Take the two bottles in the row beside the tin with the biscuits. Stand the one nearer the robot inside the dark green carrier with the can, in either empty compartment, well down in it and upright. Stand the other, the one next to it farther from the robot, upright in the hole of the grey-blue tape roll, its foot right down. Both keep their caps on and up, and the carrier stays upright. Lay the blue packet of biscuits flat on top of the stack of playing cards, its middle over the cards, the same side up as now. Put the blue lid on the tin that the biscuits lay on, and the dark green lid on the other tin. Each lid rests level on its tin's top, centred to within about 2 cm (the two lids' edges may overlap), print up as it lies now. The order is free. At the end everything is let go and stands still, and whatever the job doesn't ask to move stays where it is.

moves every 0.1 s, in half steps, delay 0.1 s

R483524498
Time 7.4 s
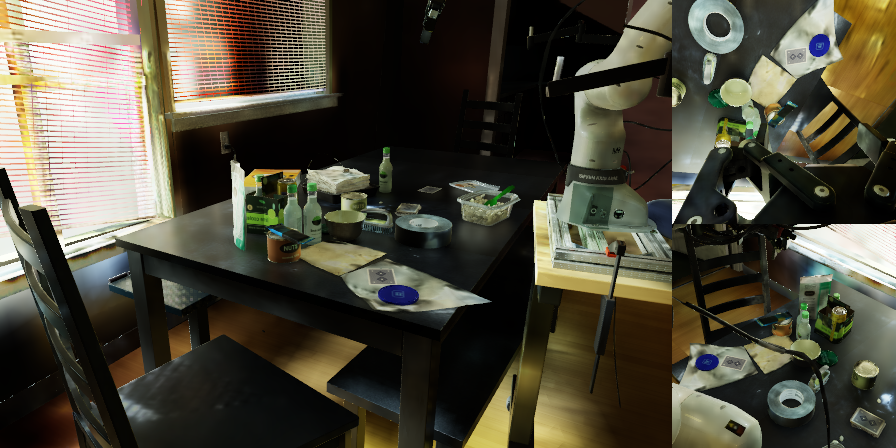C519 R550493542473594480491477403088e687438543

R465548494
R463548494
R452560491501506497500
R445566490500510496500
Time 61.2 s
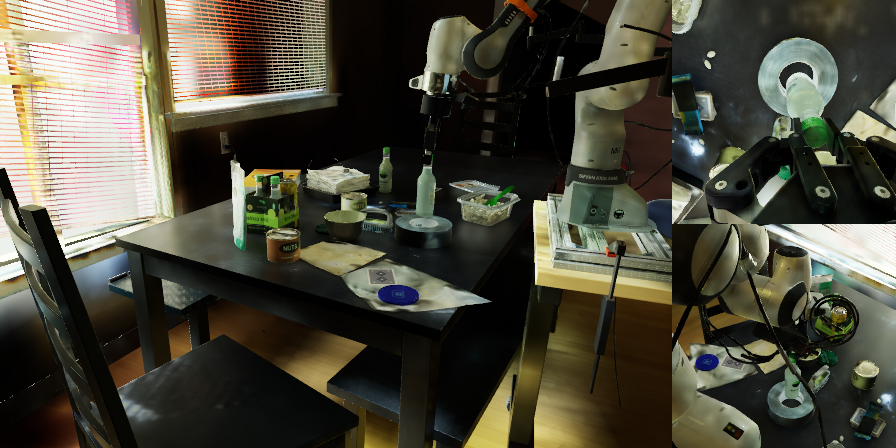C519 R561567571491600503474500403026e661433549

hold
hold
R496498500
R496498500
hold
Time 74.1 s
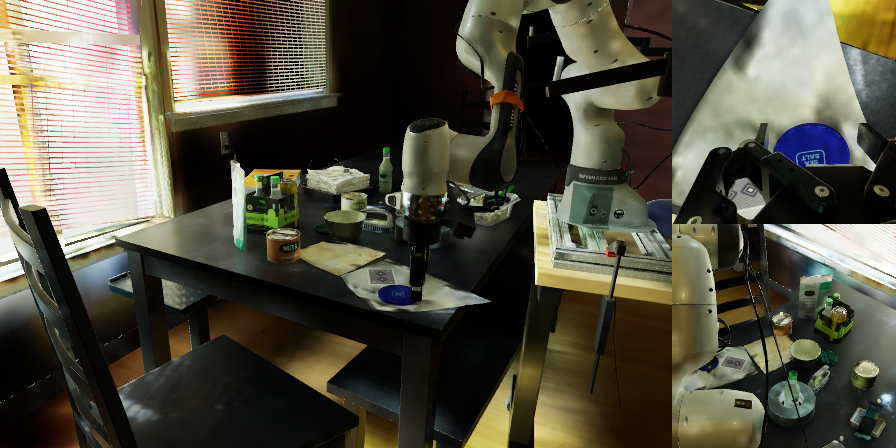C519 R543619481501600500474501403088e601464524

R485536497
R482538496
R481540494
R478534493
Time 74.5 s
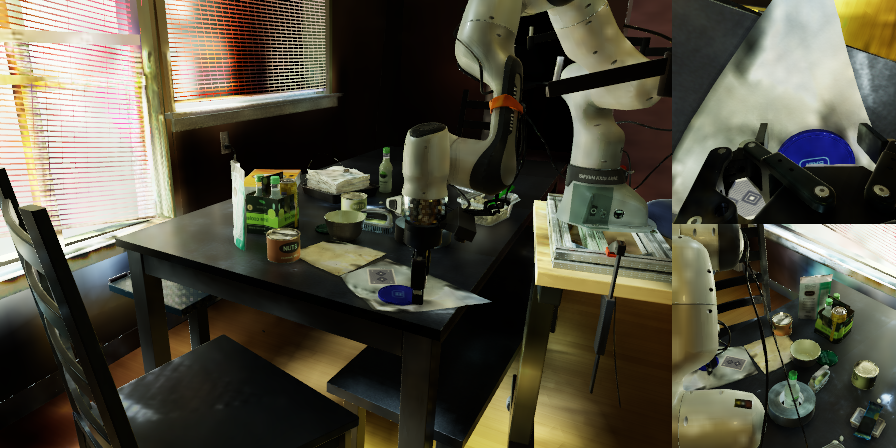C519 R544621481502600500474501403088e600466524

R478530493
R478524493
R478522493
R480520492
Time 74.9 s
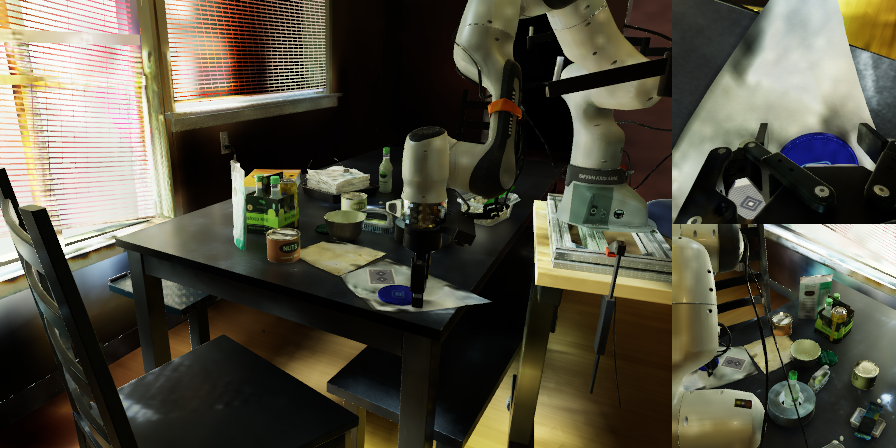C519 R544623481502600500474501403088e599467524

R480520492
R483518493
R500500500500500500500
R500500500
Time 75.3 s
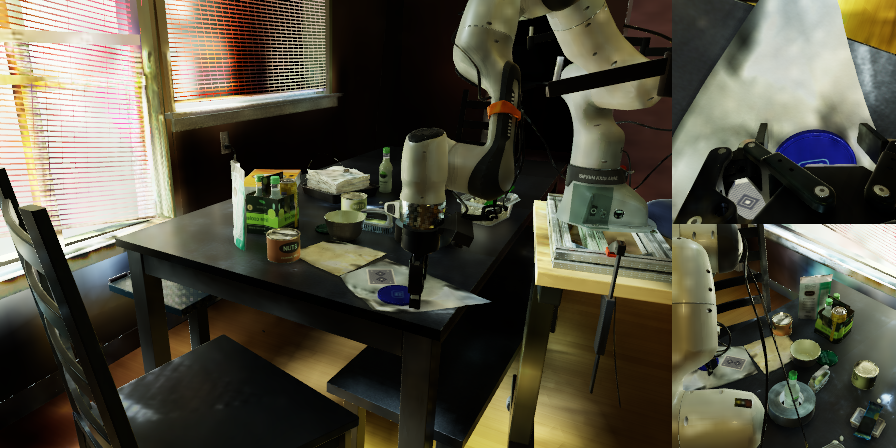C519 R542623481501600500474500403088e599467523

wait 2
R501496502
R501494502501500502500
R495494503
R490494503
R485494506
R481494508
R481496508
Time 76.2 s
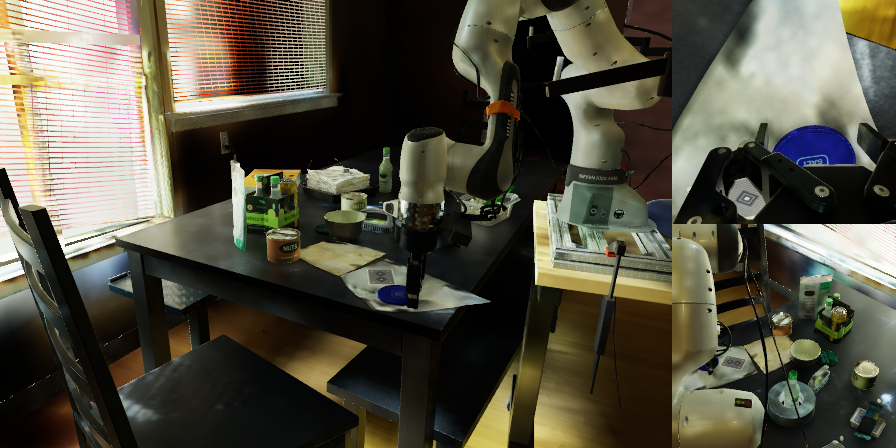C519 R541623481500600500474500403088e599468523

R488498507
R494498505
R497498504
R498498505
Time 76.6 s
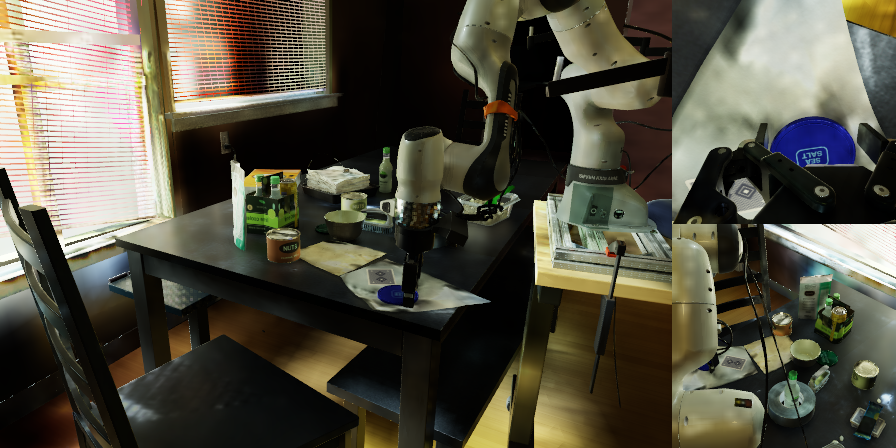C519 R539623481499600500474500403088e599468523

R498498505
R500498504
R500498504501500497470
R500498504501500497470
R500498504501500497473
R503502501499500498480
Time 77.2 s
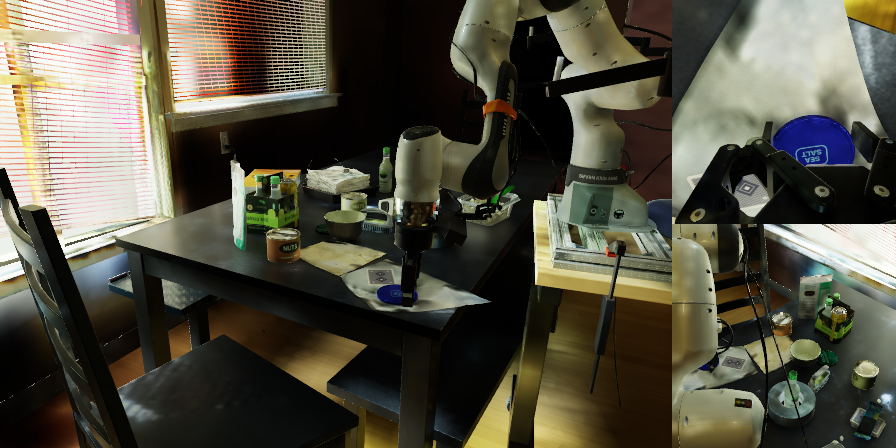C519 R538622481499600500474500403078e599468523

R504502500499500498480
R505500497499500498480
R505500497
R504500498
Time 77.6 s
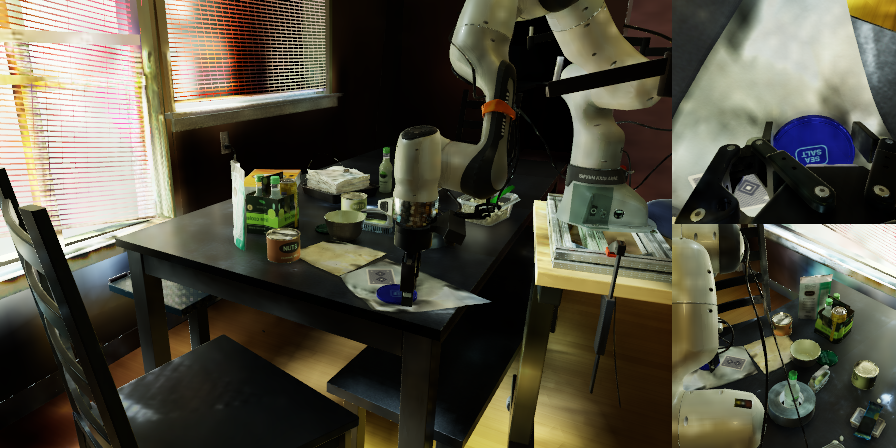C519 R538622482500600500474500403078e598468524

hold
hold
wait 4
R488478511
R474456520
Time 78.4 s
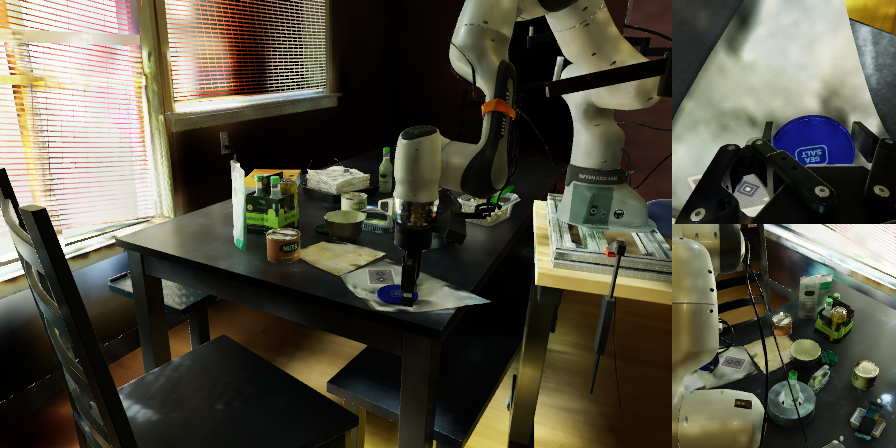C519 R539622482500600500474500403078e598468524

R450428542
R429402558
R423402565
R425412564
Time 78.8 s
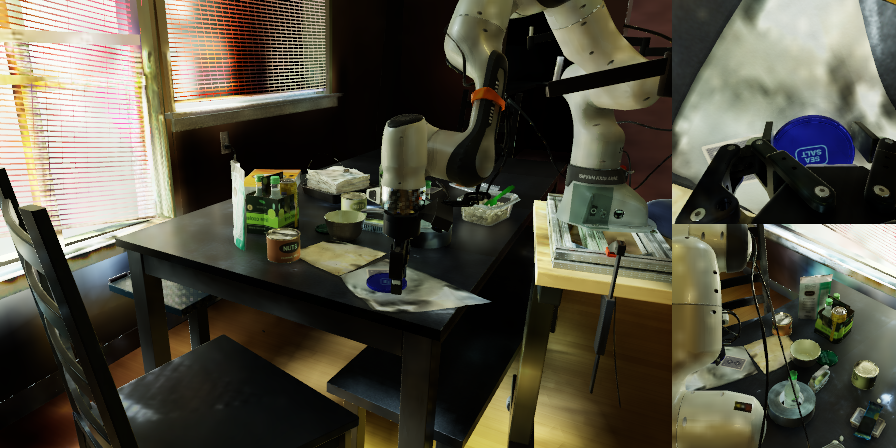C519 R531615487501600500475501403078e599465528

R433428558
R436444554
R435454552
R431460554
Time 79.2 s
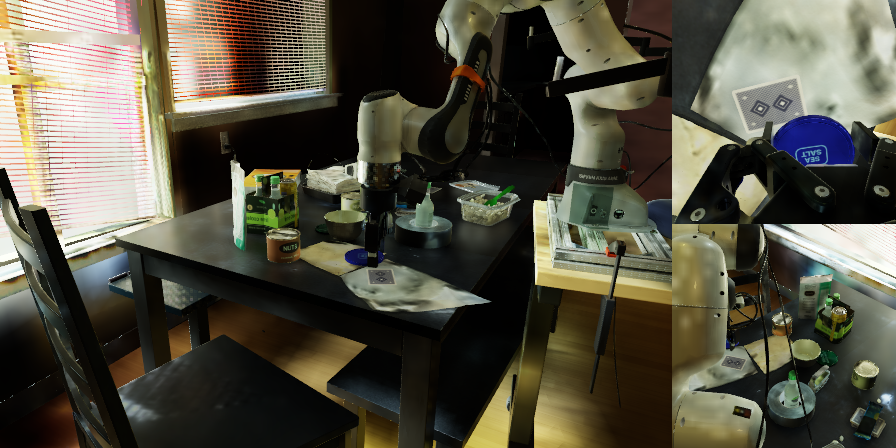C519 R521606497501600500475501403078e599462535

R429462553
R425466555
R421470553
R420474554
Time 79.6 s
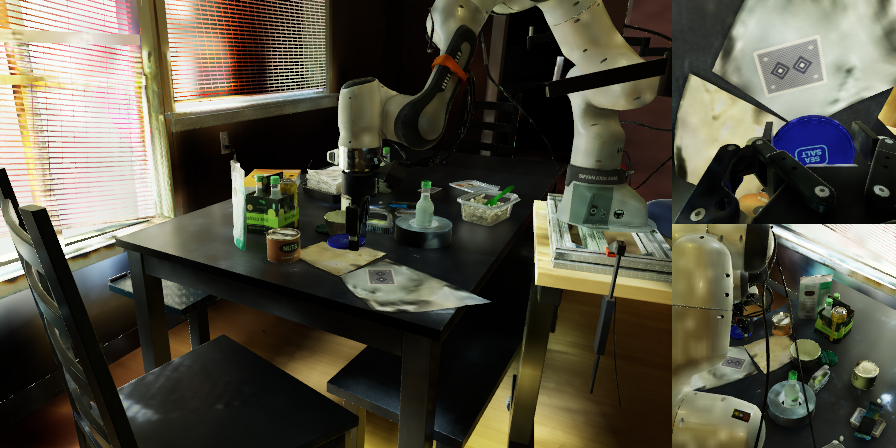C519 R511600506501600501475501403078e598463539

R417478553
R417478553
R415478554
R413478555
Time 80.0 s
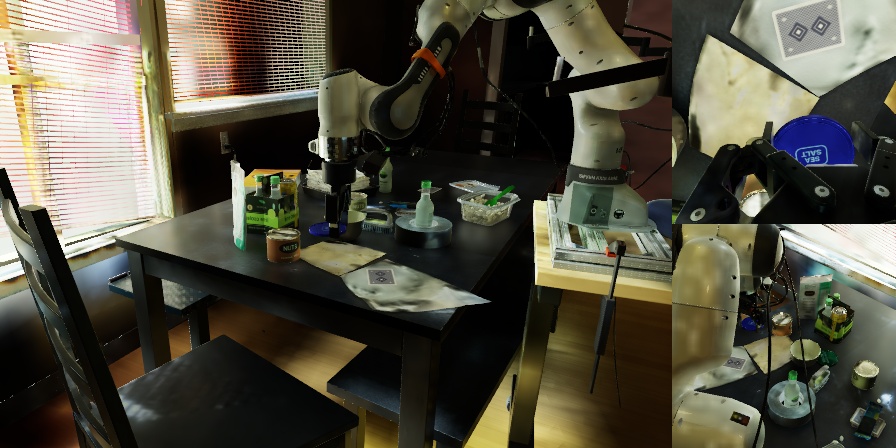C519 R501597515501600500475501403078e596466542

R413478555
R410486556
R410496556
R412502553
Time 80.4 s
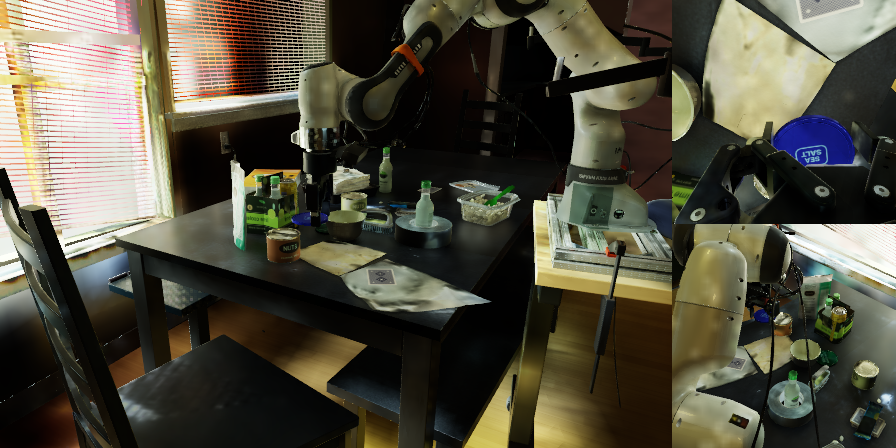C519 R490593525501600500475500403078e592470545

R429506537
R438514528
R446518522
R451520519
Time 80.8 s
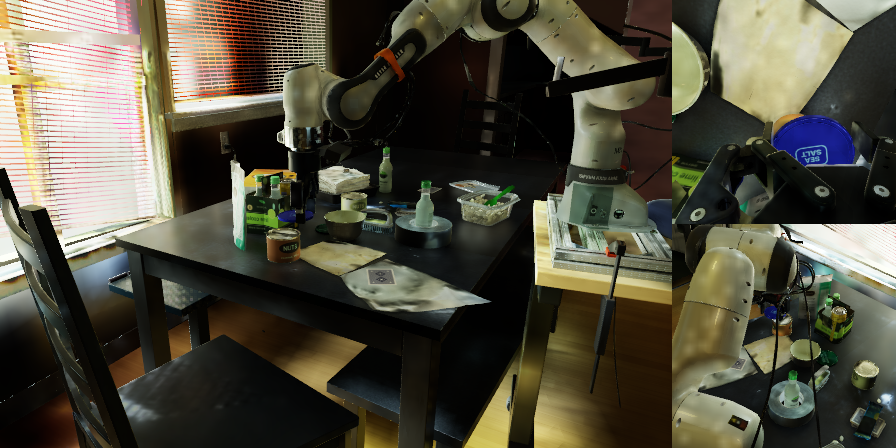C519 R482595531502600500475500403078e588477548

R455518517
R461514516
R465510514
R468506512
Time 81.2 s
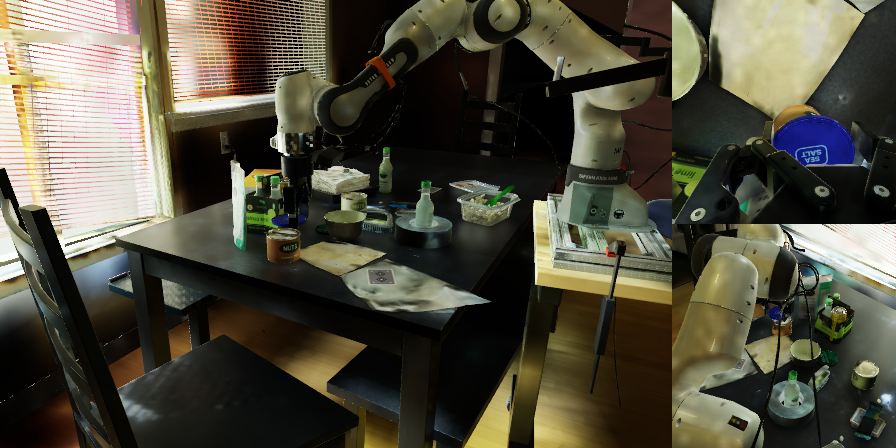C519 R478598534502600499475500403078e585483548

R470504511
R472504510
R472504510
R476502506
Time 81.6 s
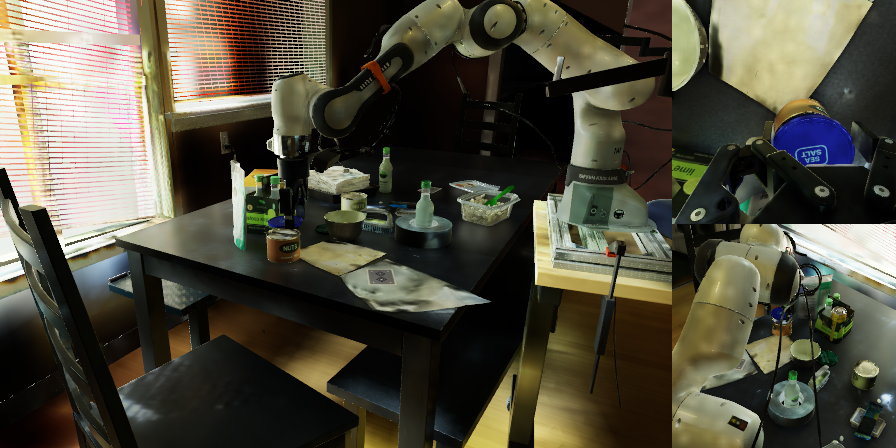C519 R475600536502600499475500403078e584486549

R480498504
R485496501
R487494500
R488494499
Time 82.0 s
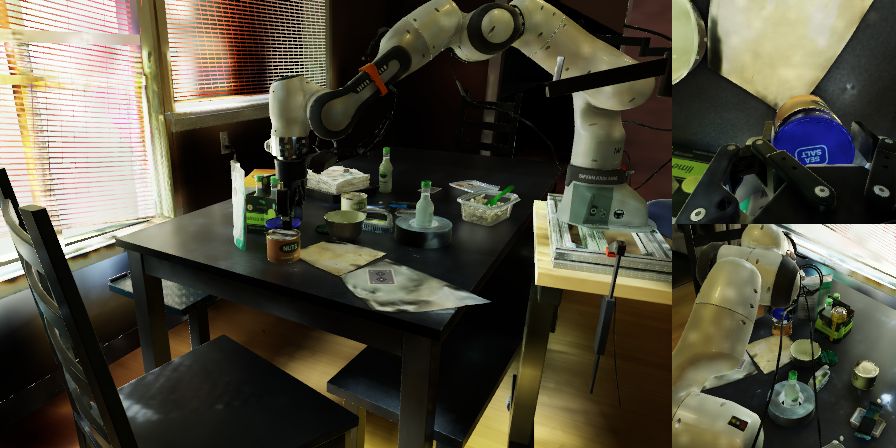C519 R474600537501600499474499403078e583488549

R492496497
R496498497
hold
hold
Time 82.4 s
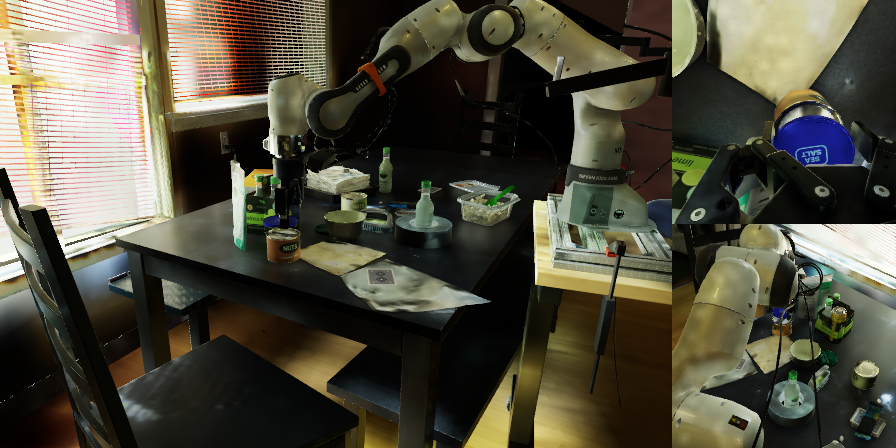C519 R472599536500600500474500403078e583489548

hold
hold
hold
hold
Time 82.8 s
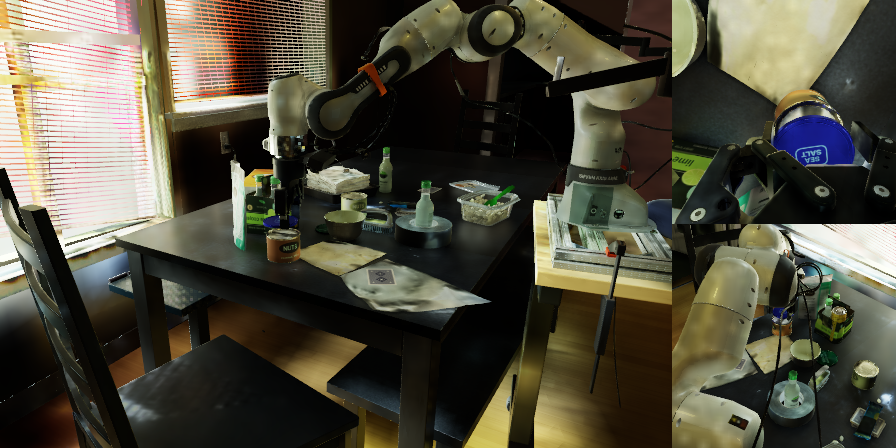C519 R472600537500600500475500403078e583489548

hold
R499510498
R499518498
R497524499
R497526499
R496524497
R495522498
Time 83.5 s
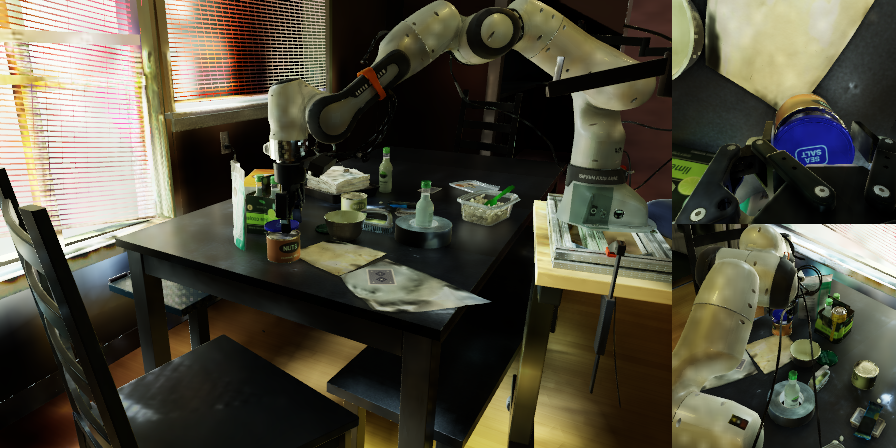C519 R473603537502600500474501403078e583490548

R495520498
R493518499
R490512498
R488508499
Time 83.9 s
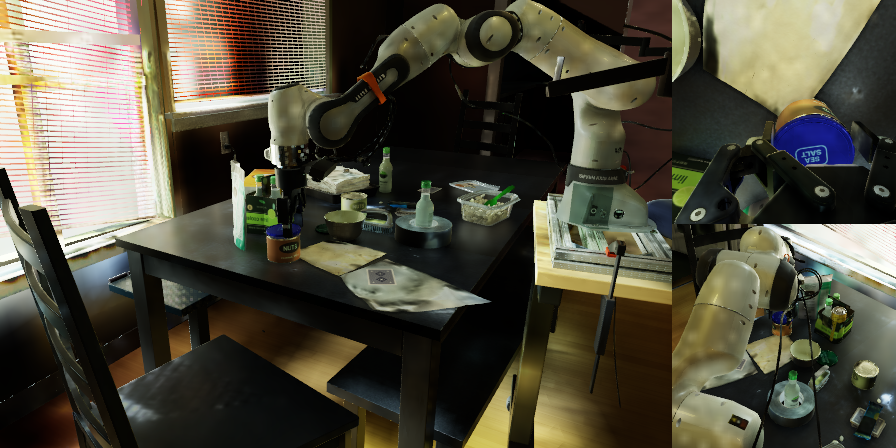C519 R474605536503600500474501403078e582491548

R488504499
R488502499
R488502499
R488502499
R493504499
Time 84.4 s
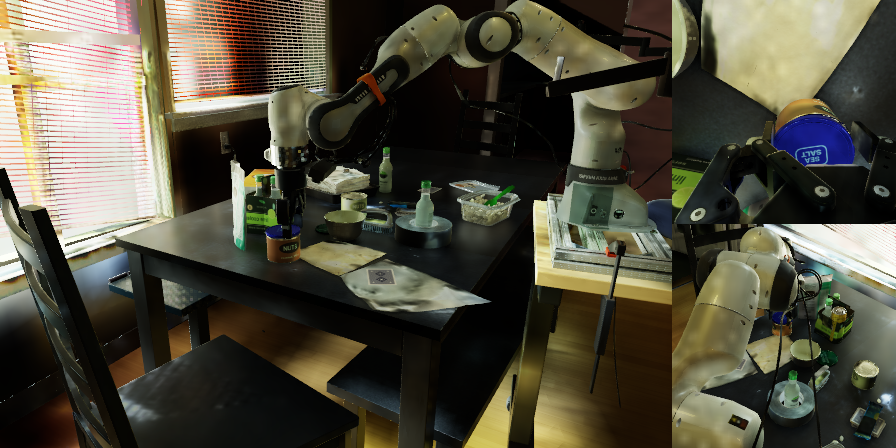C519 R474606536502600500474500403078e582492548

R496504500
hold
hold
hold
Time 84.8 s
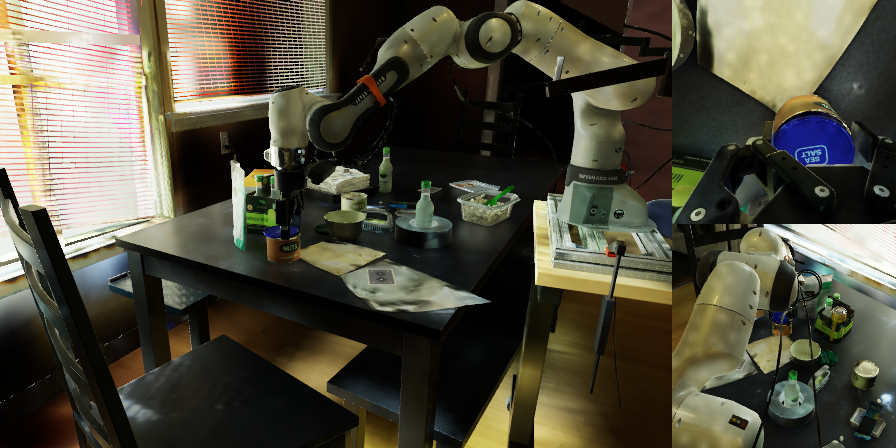C519 R473606536500600500474500403078e582492548

hold
hold
R502498499500502500514
R502498499500502500510
R502498499500502500510
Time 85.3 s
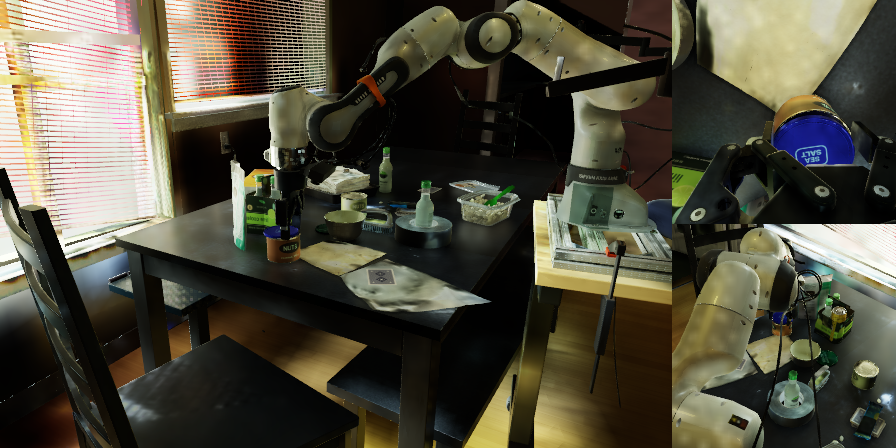C519 R473606536500600500474500403081e582492548

hold
hold
hold
hold
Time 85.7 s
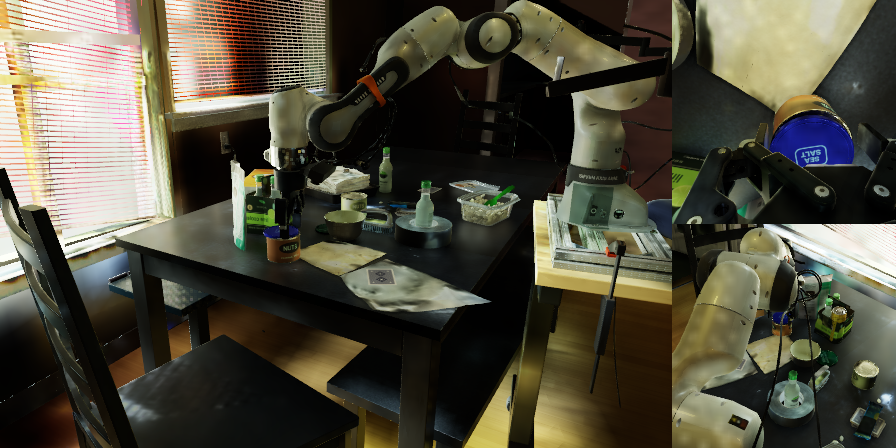C519 R473606536500600500474500403088e582492548

hold
hold
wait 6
R515486524
R526474550
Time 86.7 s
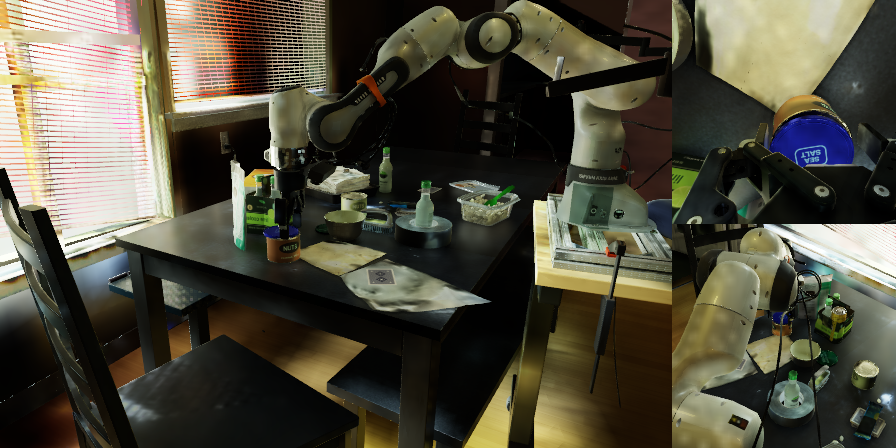C519 R473606536500600500473500404088e582492548

R536468574500502500500
R544466588499504498500
R548470592497504499500
R538478564
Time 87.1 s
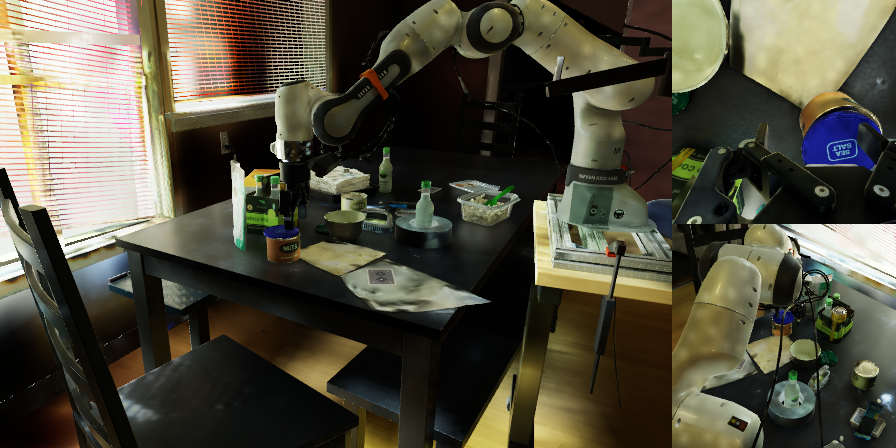C519 R476603547500600502470502405088e584486551

R537490562497500499500
R533498564497500499500
R532502574497502499500
R524502559
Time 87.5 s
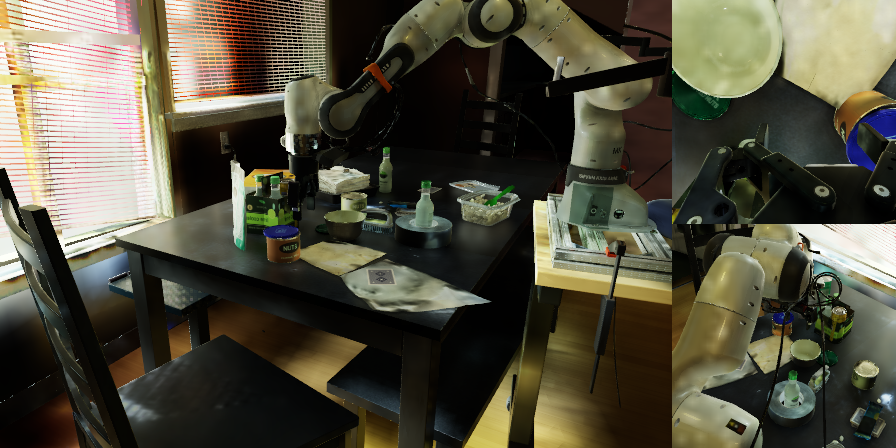C519 R480601558500600502466502406088e587481555

R520508564496500500500
R517514566496500500500
R517522575496500500500
R512518557
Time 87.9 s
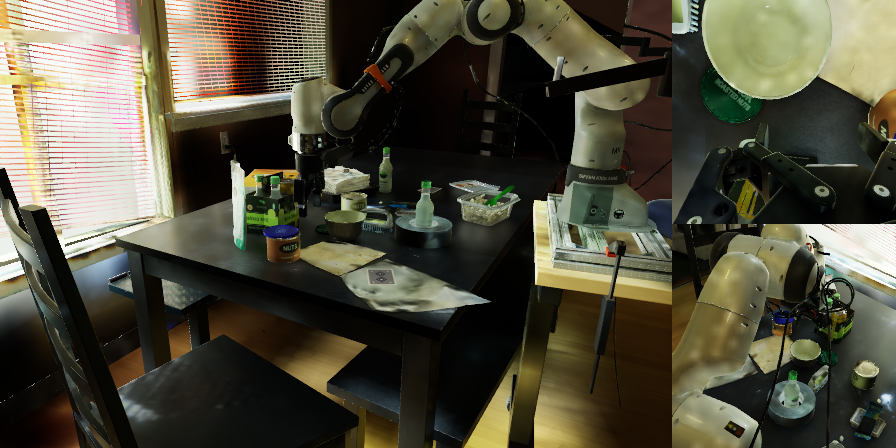C519 R484603569501600502462502407088e588479559

R508526559496500500500
R508534562496500500500
R505540565496502502500
R501540554
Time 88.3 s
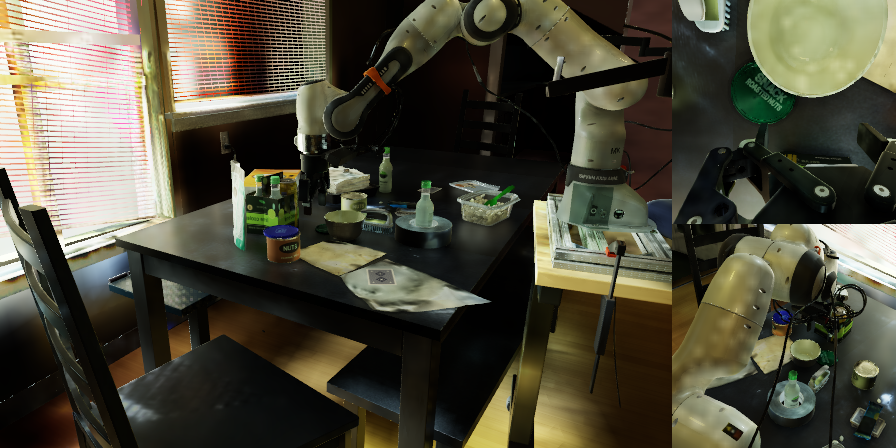C519 R487605580501600502459503409088e588480563

R499544546
R495544534495496503500
R494544528494496501500
R492540524494496501500
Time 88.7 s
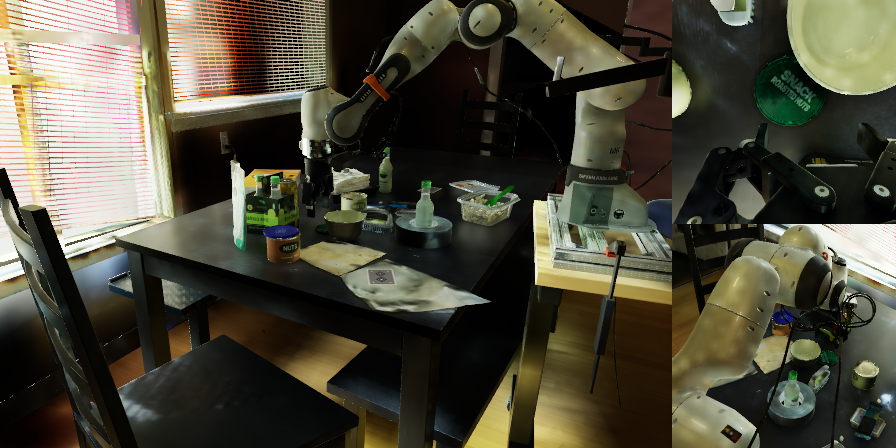C519 R489610588501600502457502410088e588482566

R489536522496496502500
R484530517496494502500
R482528514496494502500
R482526514496494502500
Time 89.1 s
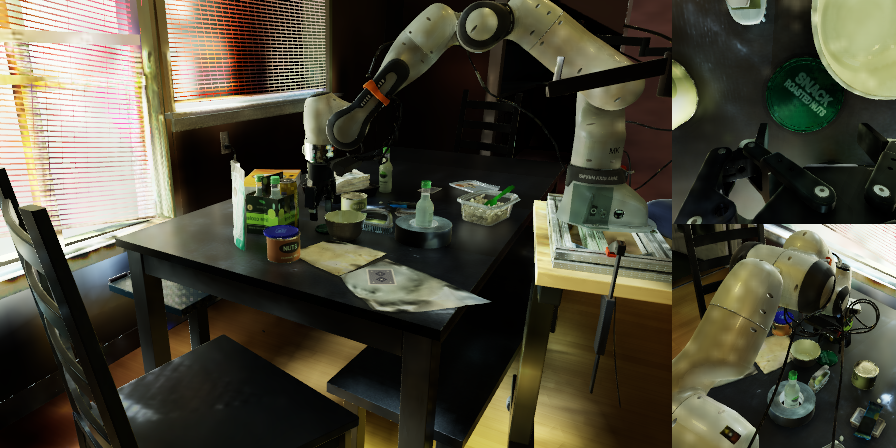C519 R490613591501600502456502410088e588484568

R482526514496494502500
R483526516496494502500
R481524512495494503500
R481520508495494503500
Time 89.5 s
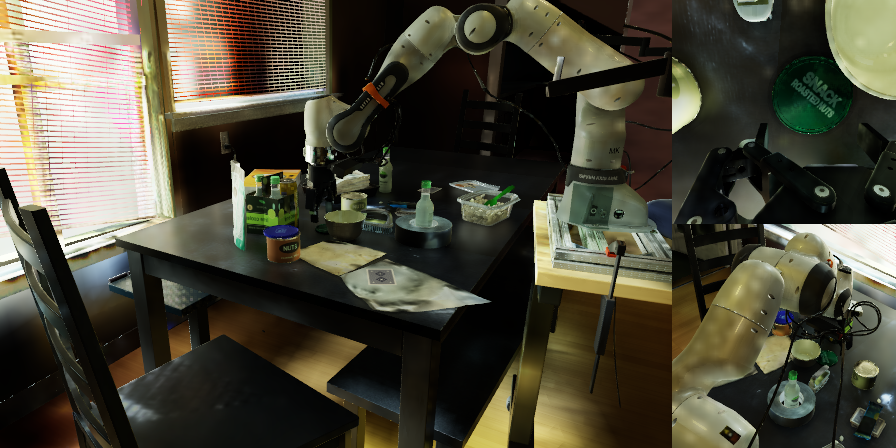C519 R491615593502600502455503411088e588485569

R480516504495494503500
R479514500496494502500
R478514498497494504500
R479514500496494502500
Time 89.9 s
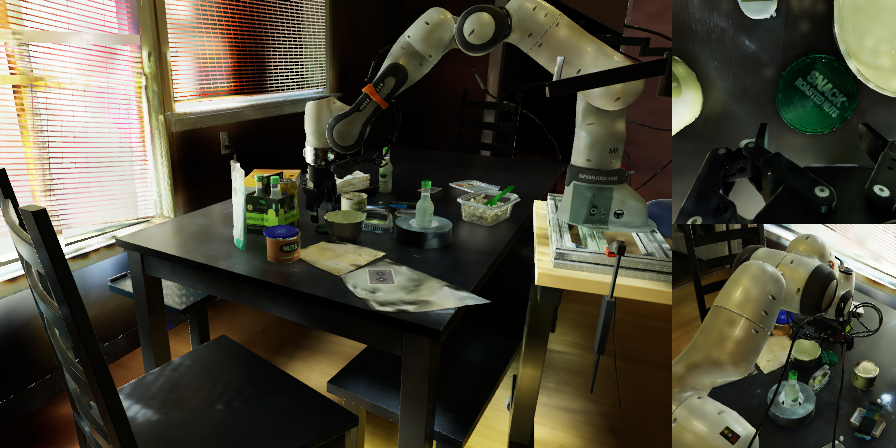C519 R491616594501600502455502411088e587486569

R483514498496494502500
R486510498
R492504497
R497498499
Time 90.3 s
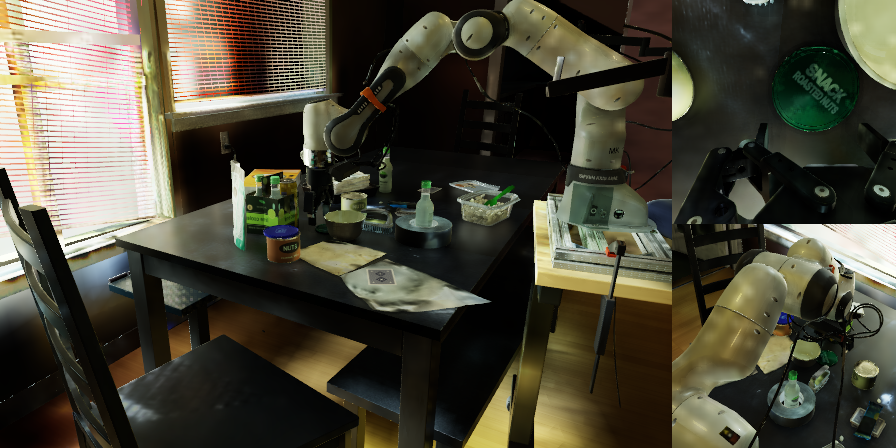C519 R489618594500600501458501409088e587488570

R500496500
R504494498
R505496497
R508498498
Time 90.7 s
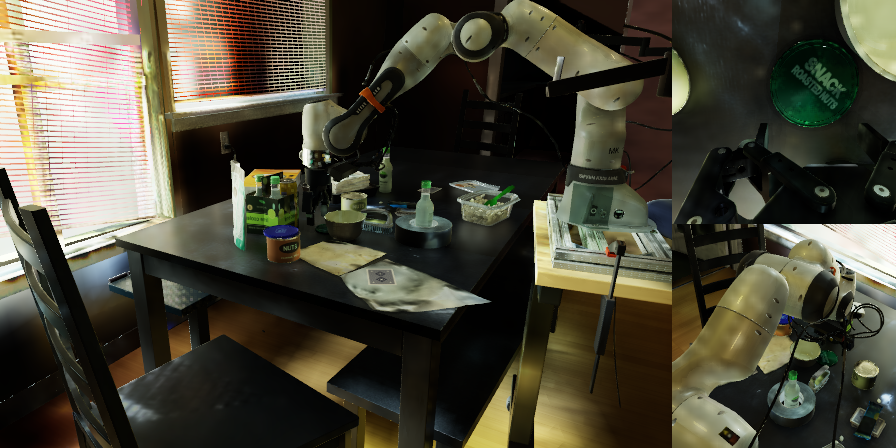C519 R487618594499600500458500409088e586489570

R508498498
R506498499
R504496500
R504496500
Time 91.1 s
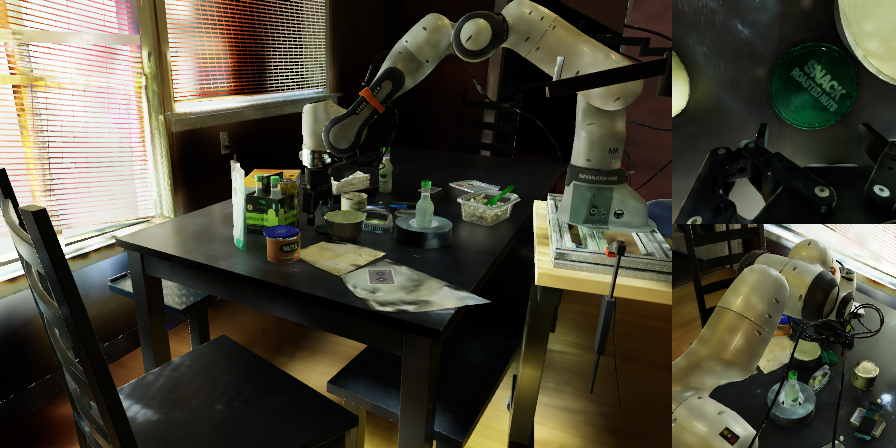C519 R488618594500600500458500409088e586489570

R503496501
R503496501
R503496501
R503496501
R503496501
R503496501
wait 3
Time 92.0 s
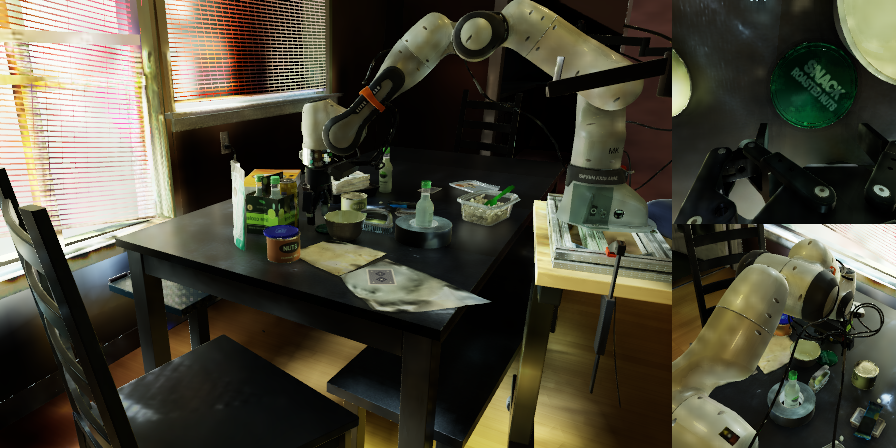C519 R488617594500600500458500409088e586489570

hold
hold
hold
hold
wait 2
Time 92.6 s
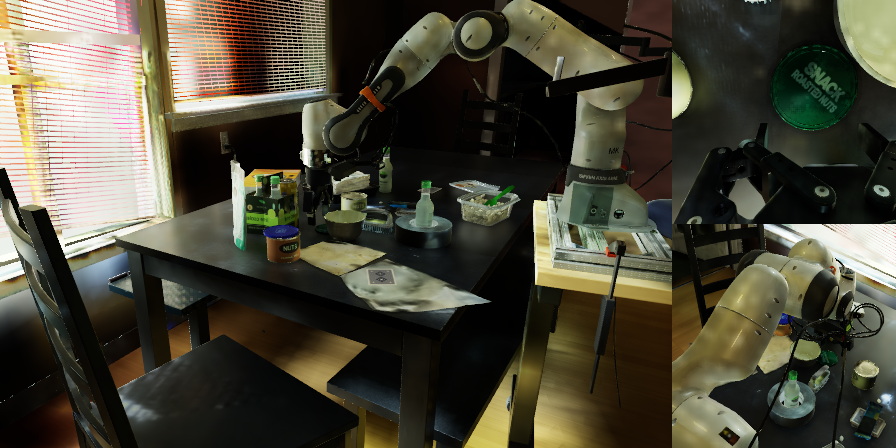C519 R488617594501600500458500409088e587489570

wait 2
R502512499
R503520496
R503526496
R501528497
R495524498
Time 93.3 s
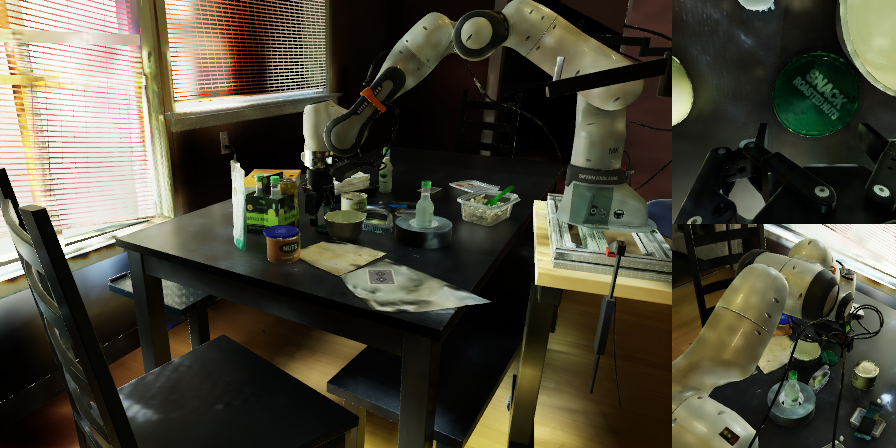C519 R490619593502600500458501409088e587488570

R495524498
R498522496
R500522496
R500520496
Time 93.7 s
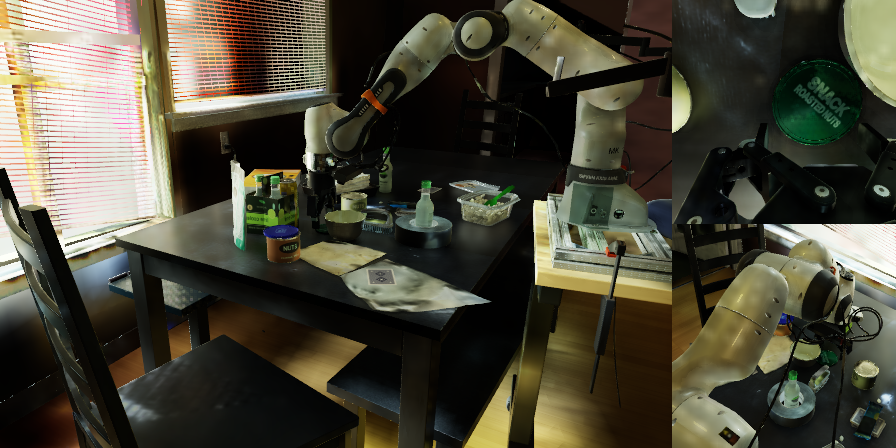C519 R492620593502600500458501409088e587488570

R498516496
R495510498
R491506500
R489504501
